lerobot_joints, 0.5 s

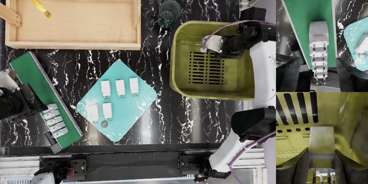R joints -8 141 128 -71 5 -94, 492 -424 69, 10 -9 -99, 99 -7 10, 36. L joints 9 91 78 -71 1 -13, 267 341 156, 12 1 -99, 38 -93 4, 56. Camera 313 0 741, 1 -4 -100, -2 -100 4
{"right_j1.pos": -7.8, "right_j2.pos": 140.8, "right_j3.pos": 127.9, "right_j4.pos": -71.5, "right_j5.pos": 5.0, "right_j6.pos": -94.1, "right_grip.pos": 41, "left_j1.pos": 9.4, "left_j2.pos": 90.5, "left_j3.pos": 77.8, "left_j4.pos": -70.7, "left_j5.pos": 0.8, "left_j6.pos": -13.2, "left_grip.pos": 65}

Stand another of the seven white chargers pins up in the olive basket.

{"right_j1.pos": -7.8, "right_j2.pos": 140.8, "right_j3.pos": 127.9, "right_j4.pos": -71.5, "right_j5.pos": 5.0, "right_j6.pos": -94.1, "right_grip.pos": 58, "left_j1.pos": 9.4, "left_j2.pos": 90.5, "left_j3.pos": 77.8, "left_j4.pos": -70.7, "left_j5.pos": 0.8, "left_j6.pos": -13.2, "left_grip.pos": 65}
